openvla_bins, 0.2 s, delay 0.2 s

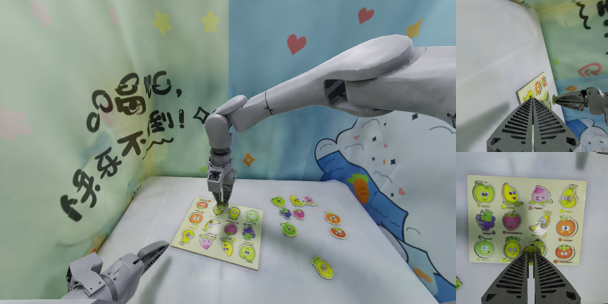R -22 197 662, 1 84 55, -98 -11 18, 11. L -195 285 510, 34 -1 94, 35 -93 -14, 0. Base. Camera 584, 0 -84 -54

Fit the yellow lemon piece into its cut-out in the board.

124 132 133 127 120 122 13 128 128 128 128 128 128 0 128 128 128
